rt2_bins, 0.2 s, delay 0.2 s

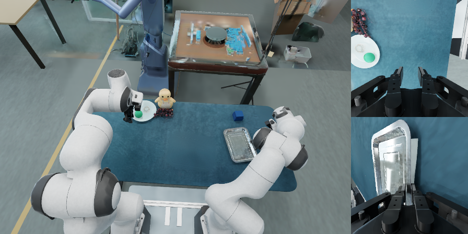R 490 -546 29, -11 70 -71, 12 -70 -71, 10. L 446 251 337, -1 0 -100, -100 2 1, 30. Camera -128 0 1212, 56 0 -83, 3 -100 2

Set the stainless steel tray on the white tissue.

0 128 127 129 127 129 128 139 128 128 128 128 128 128 166
